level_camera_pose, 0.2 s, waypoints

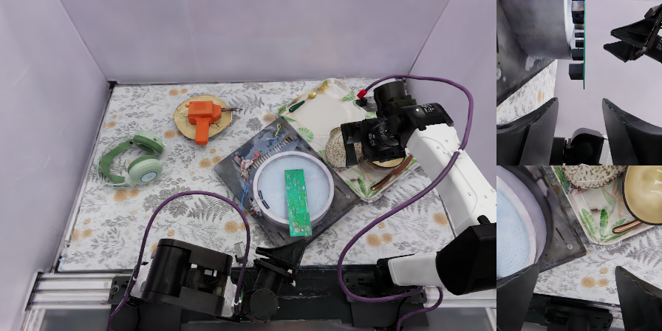R 284 666 414, -7 91 40, 99 0 16, 84. L 109 747 213, 42 4 91, -6 -100 7, 48. Camera 847, -2 86 51, 100 2 0
R571667354493591540599500516084 L527687303542504591494400507048

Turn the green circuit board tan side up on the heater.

L527687304541504591496400507048
